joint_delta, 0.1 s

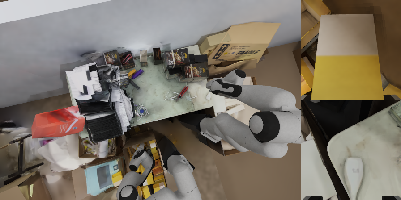R joints -98 -5 46 -166 11 148 -134, 169 -439 100, -12 23 -97, 90 44 0, 58. L joints 64 74 -20 -130 -29 193 108, 260 384 -228, 7 -29 -95, 34 -89 30, 57. Camera 448 41 1137, 6 -7 -100, -74 -68 1

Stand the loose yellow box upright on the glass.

R500500500500500500500502 L514440490443488491495498
